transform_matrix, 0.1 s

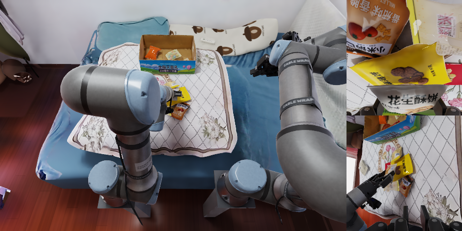R 388 -330 330, 23 65 -73, 1 -75 -66, 20. L 485 22 77, 62 -17 -77, 14 98 -10, 67. Camera -192 -9 931, 53 2 -85, 0 -100 -2
right matrix: 0.974 0.012 0.225 0.388 -0.141 -0.747 0.650 -0.330 0.176 -0.664 -0.726 0.330; gripper: 0.020
left matrix: -0.774 0.140 0.617 0.485 0.044 0.985 -0.169 0.022 -0.632 -0.104 -0.768 0.077; gripper: 0.067

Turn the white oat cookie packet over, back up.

left matrix: -0.772 0.142 0.619 0.485 0.046 0.985 -0.168 0.021 -0.634 -0.102 -0.767 0.080
